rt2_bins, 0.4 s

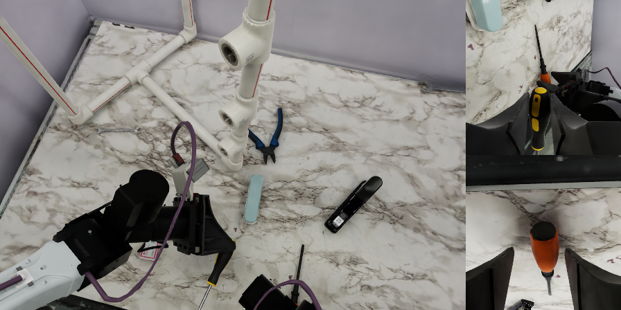R 131 -130 18, -11 -11 -99, 8 99 -12, 60. L 233 33 123, 32 -80 -50, -12 -56 82, 24. Camera 150 5 746, 37 8 -92, 22 -97 1

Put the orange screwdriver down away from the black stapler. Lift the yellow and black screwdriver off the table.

0 128 128 130 128 128 128 82 128 129 126 130 129 129 255
